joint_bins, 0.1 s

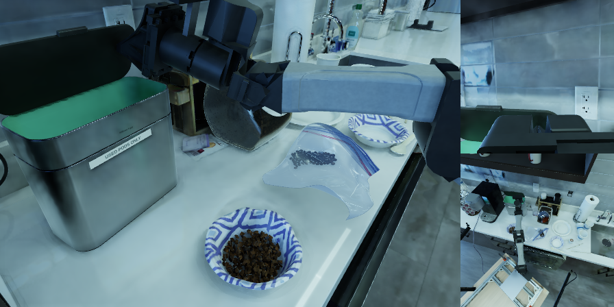R joints 44 145 141 21 7 -1, 541 493 276, 77 58 28, 61 -80 -2, 0. Camera 13 565 395, 74 -39 -54, -46 -89 0

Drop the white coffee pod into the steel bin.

128 117 110 131 126 128 0
